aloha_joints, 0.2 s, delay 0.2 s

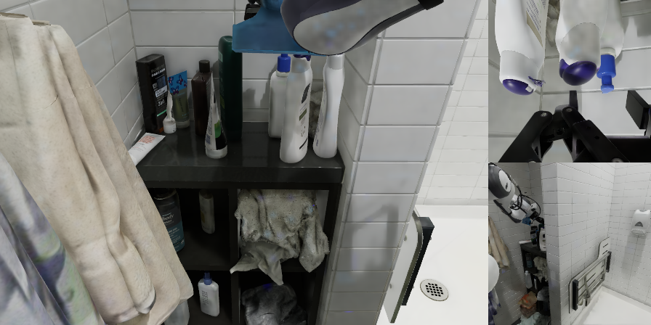R joints 33 34 -11 -80 -50 135 83, 796 241 225, 67 -38 -64, 48 88 -1, 56. Camera 137 488 397, 82 -19 -54, -23 -97 0
[0.578, 0.590, -0.195, -1.398, -0.872, 2.357, 1.457, 0.63]

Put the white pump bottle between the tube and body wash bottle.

[0.512, 0.682, -0.140, -1.261, -0.764, 2.350, 1.333, 0.62]
